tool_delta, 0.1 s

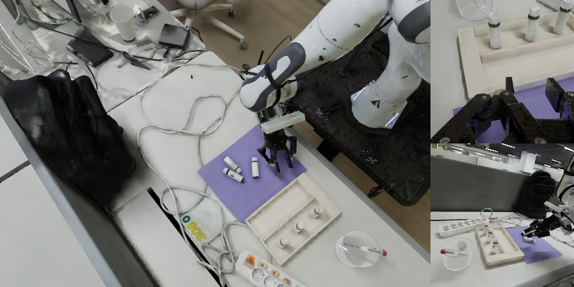R 240 941 371, 32 54 -78, -93 2 -37, 43. Camera 1041, 1 90 44, 100 -1 0

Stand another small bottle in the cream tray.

R460518437481498511499
